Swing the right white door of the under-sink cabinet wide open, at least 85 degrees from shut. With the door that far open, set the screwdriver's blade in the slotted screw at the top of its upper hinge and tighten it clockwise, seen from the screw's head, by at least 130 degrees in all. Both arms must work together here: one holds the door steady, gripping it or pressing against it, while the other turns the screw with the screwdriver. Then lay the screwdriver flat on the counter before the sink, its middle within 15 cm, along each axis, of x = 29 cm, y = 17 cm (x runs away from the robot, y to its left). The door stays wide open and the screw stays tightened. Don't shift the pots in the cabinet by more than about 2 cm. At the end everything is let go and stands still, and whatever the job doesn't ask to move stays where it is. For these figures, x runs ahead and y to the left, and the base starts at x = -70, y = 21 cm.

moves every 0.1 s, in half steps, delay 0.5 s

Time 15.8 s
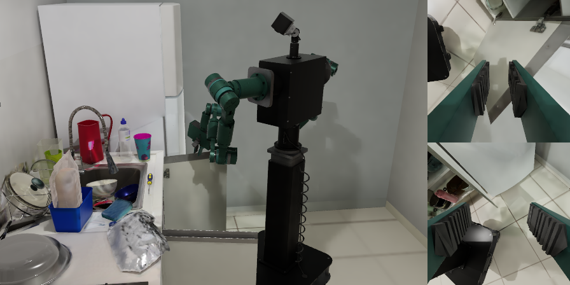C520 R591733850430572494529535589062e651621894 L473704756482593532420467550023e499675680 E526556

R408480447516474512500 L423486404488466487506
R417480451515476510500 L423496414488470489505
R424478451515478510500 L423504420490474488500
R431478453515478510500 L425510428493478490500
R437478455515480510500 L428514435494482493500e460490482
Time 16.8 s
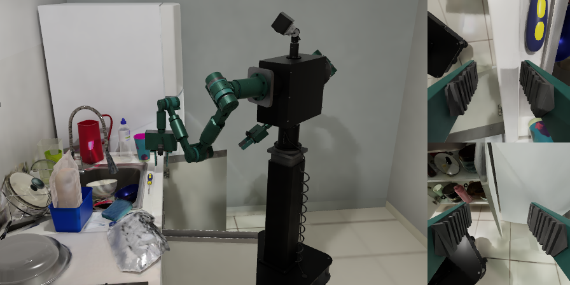C520 R536719827422559478477506597062e620624887 L430701704497600502400498496045e474672674 E526556

R508510492
R512514492
R512514492
R512514492
R512514492
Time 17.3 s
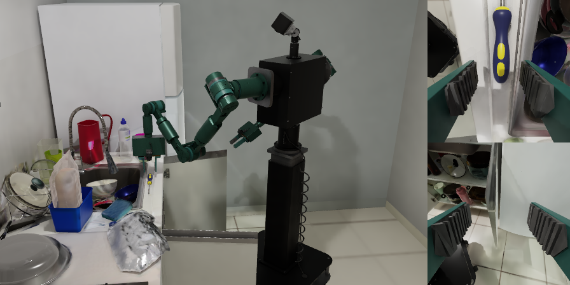C520 R528715824421557476470500595062e612623885 L423702698500600499401500489045e468670671 E526556

R507508496
R506504498
R503502497
hold
hold
hold
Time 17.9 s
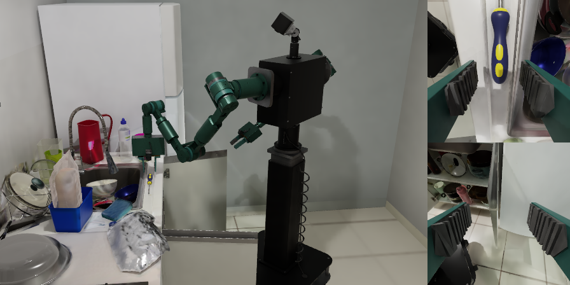C520 R529717823422557475470500595062e612623885 L423702698500600499401500489045e468670671 E526556

hold
L500508500
L499516502
L498526501
L498532501
L500526500
L500520500
L500514500
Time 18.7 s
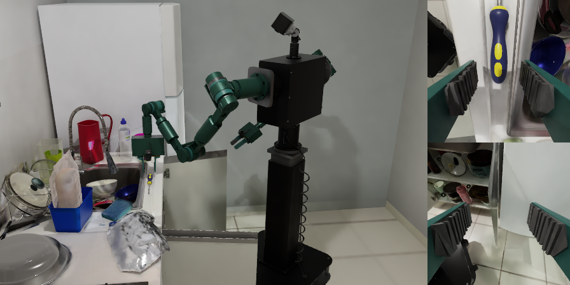C520 R529717823422557476470499595062e612624885 L422704698500600500401499489045e469671670 E526556

L500510500
L500504500
hold
hold
hold
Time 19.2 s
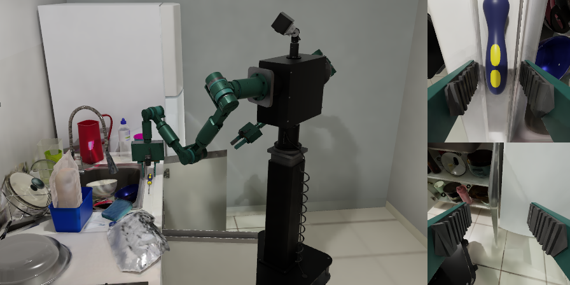C520 R529717823422557476470499595062e612624885 L422710698500600500401500489045e470672668 E526556

L502500499500502500460
L500500500500502500460
L500500500500500500464
L500500500500500500476
L500500500500500500477
L500500500500500500477
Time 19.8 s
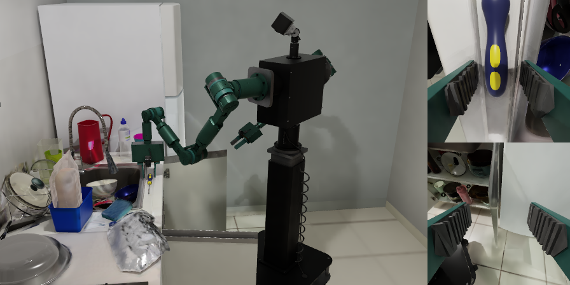C520 R529717823422557476470499595062e612624885 L422710698500600500401500489036e471672668 E526556

L500500500500500500477
L500492500
L500486500
L500478500500506500490
L502470501500514500490
L505478503500536500490
L507490504500556500490
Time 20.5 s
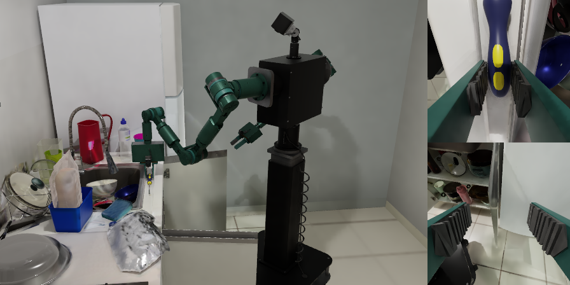C520 R529717823422557476470499595062e612624885 L422710698500600499401500490024e470672668 E526556

L508494506500566500490
L509498504500572500490
L509500504500574500490
L509500504500574500490
L509500504500574500490
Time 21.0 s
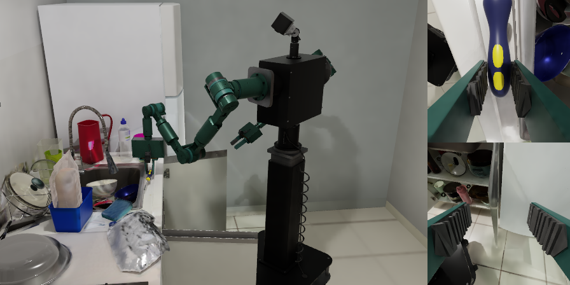C520 R529717823422557476470499595062e612624885 L423705699500600500401500516024e467671667 E526556

L509500504500574500490e488494480
L509500504500574500490e489494482
L510500506500572500490
L507502504500568500490
L507502504500562500490
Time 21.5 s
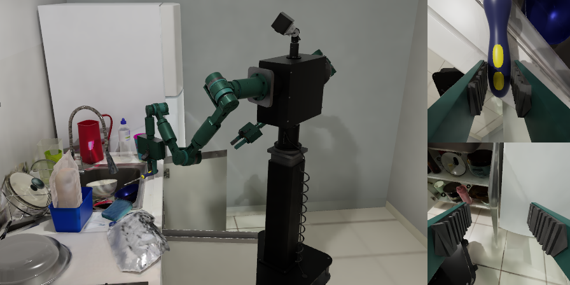C520 R529717823422557476470499595062e612624885 L426705700500600500436500577024e463669659 E526556

L505508503500540500490
L502514501500520500490
L500512500500510500490
L500510500
L500506500
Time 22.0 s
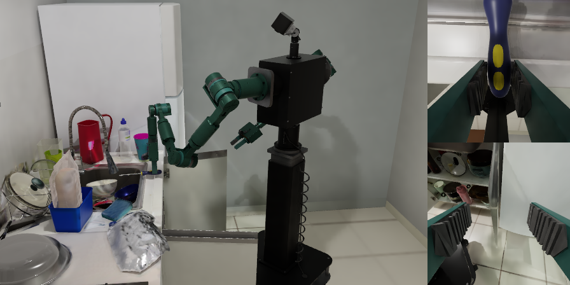C520 R529717823422557476470499595062e612624885 L428705702500600500498500600024e459668654 E526556

hold
L500498500500500500522
L500498500500500500522
L500500500500500500517
L500500500500500500506
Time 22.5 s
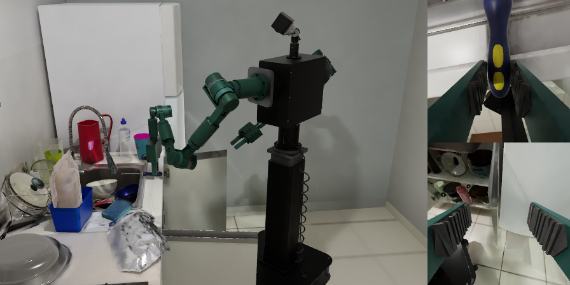C520 R529717823422557476470499595062e612624885 L429708702500600500507500600024e459667651 E526556

hold
hold
hold
L500498500
L500494500501500502500
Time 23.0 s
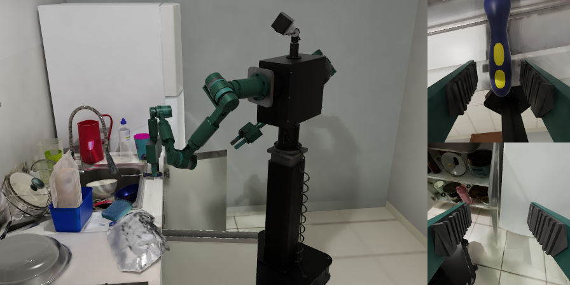C520 R529717823422557476470499595062e612624885 L429708702500600500507500600045e459667651 E526556

L500492500500500515500
L498490499501500525500
L498492499503500539500
L498494501504500551500
L502498499504500557500
L501500498505500563500
L499498498503502563500
L501498498503502563500e557514453
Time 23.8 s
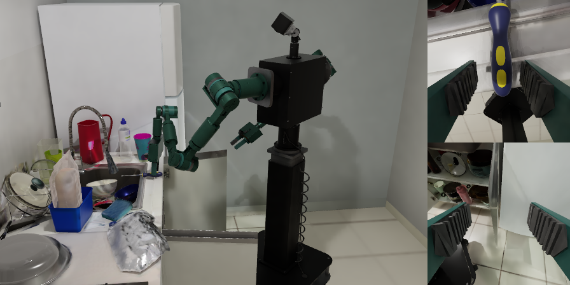C520 R529717823422557476470499595062e612624885 L427705702476597501507500600045e463669645 E526556

L501496498503500563500e557514461
L504498499503500563500
L502496499503502563500
L502494499503502563500
L502496501503502553500
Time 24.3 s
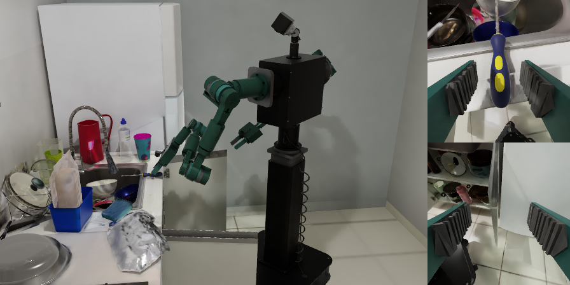C520 R529717823422557476470499595062e612624885 L427704702430571505507499600045e474673635 E526556

L502496501502500545500
L502496499503500532500
L502496501502500520500
L501498502501500510500
hold
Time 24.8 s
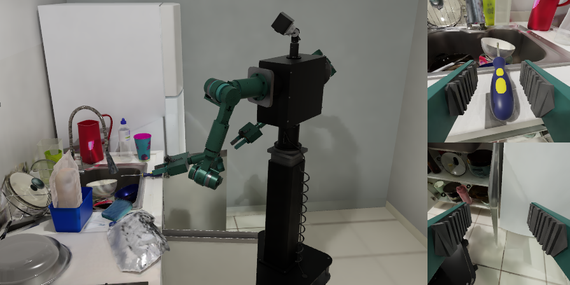C520 R529717823422557476470499595062e612624885 L428703702403521507507500600045e483675631 E526556

hold
hold
L498502501
L498508501500498500500
L497514503500496500500
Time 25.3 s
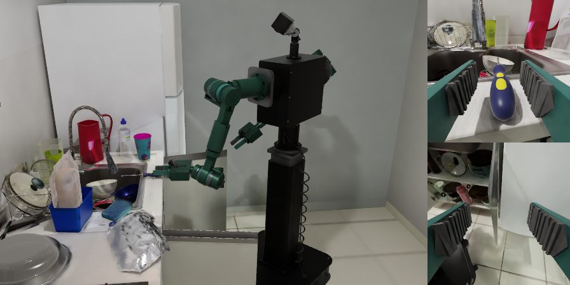C520 R529717823422557476470499595062e612624885 L428703702400504507507500600045e485677635 E526556

L495518505500494500500
L495514505
L497510505500496500500
L498506501500498500460
L500504500499500498460
L500502500500500500464
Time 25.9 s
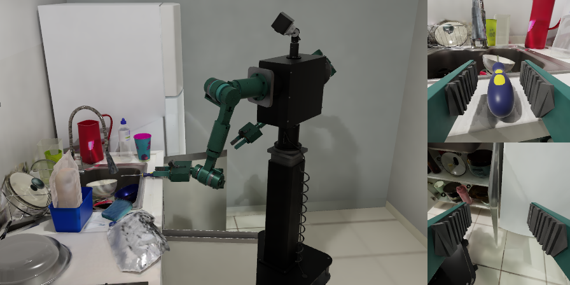C520 R529717823422557476470499595062e612624885 L427705703400504505505500600045e486677637 E526556

L500502500500500500475
L501502502501500498477
L501502502501500498477
L500502500500500500477
hold
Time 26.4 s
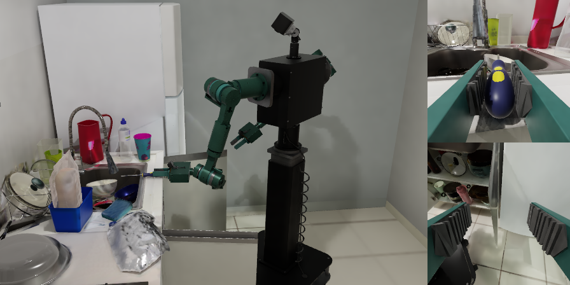C520 R529717823422557475470499595062e612624885 L426706703400503503503500600024e487678639 E526556

hold
hold
hold
L502496501
L504490501
R496504499 L519482503498508501490
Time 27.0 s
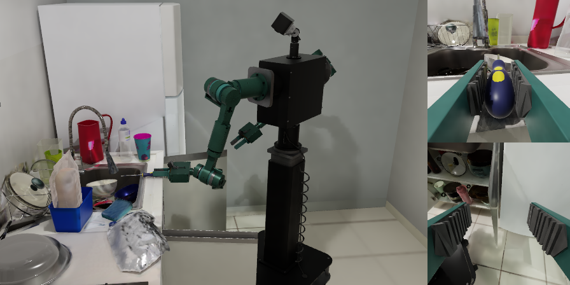C520 R529717823422557475470499595062e612624884 L427706703400504503503500600024e487677637 E526556

R493506496 L534476503496514501490
R485512492 L562480505490526503490
R478516490 L586484511487536504490
R473520485500502500493 L599490513483546507490
R468526482500502500493 L604496516482552509490
R465528481498500501493 L587506521479552514490
R465528481498500501495 L568510528476552519490e469474457
R465528481500502500494e465518466 L546514537475556528490e449470469
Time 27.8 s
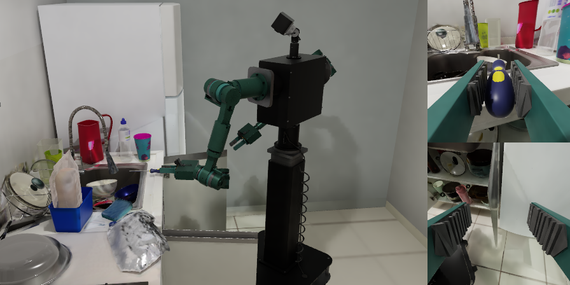C520 R526719822422557476470499595062e610626882 L440701706402503521522506597024e486676631 E526556

R466526483500502500495e463514465 L530520541474558534490
R472522481 L520524542473554537490
R475518484 L514524544474554539490
R485514490 L499536534471544544490
R490508494 L488548522470532550490
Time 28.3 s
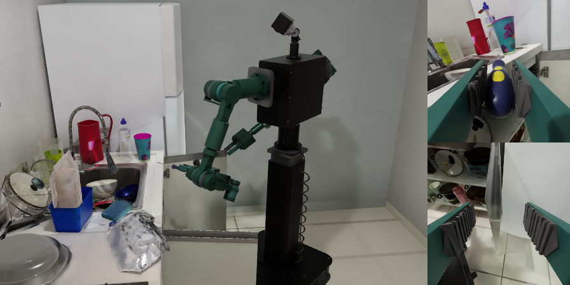C520 R517728817421557477472500596050e603633875 L463704714429498571565536567024e477669619 E526556

R495504497 L474560511471522560490
Re488492495 L459568501473512566490
R500500500500502500460e488492495 L454572500473506568490
R500498500502502499460 L456574500473504568490
R500498500500500500461 L462562506478504556490
